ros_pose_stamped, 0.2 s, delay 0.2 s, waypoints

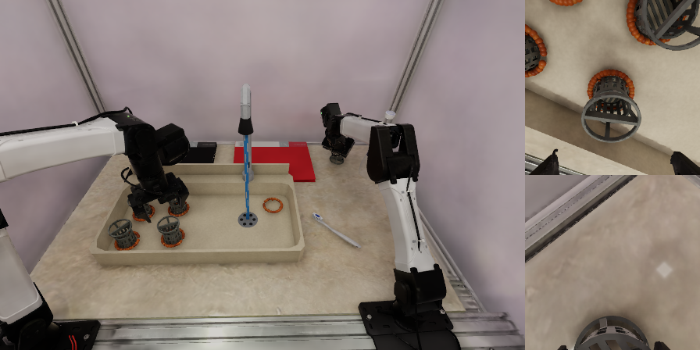R 596 -416 56, 50 -45 -74, -69 -73 -2, 45. L 245 174 130, 1 -2 -100, 50 -86 2, 77. Camera -199 -35 638, 75 -7 -66, -7 -100 2
right_pose: {position: {x: 0.5958, y: -0.4165, z: 0.0561}, orientation: {x: 0.865, y: -0.350, z: 0.337, w: 0.122}}
right_gripper: {position: 0.0453}
left_pose: {position: {x: 0.2450, y: 0.1741, z: 0.1298}, orientation: {x: 0.965, y: 0.261, z: 0.004, w: 0.010}}
left_gripper: {position: 0.0768}

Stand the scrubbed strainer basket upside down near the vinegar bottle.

right_pose: {position: {x: 0.5900, y: -0.4200, z: 0.0513}, orientation: {x: 0.869, y: -0.349, z: 0.327, w: 0.130}}
right_gripper: {position: 0.0000}
left_pose: {position: {x: 0.2443, y: 0.1763, z: 0.1296}, orientation: {x: 0.966, y: 0.258, z: 0.003, w: 0.008}}
left_gripper: {position: 0.0775}
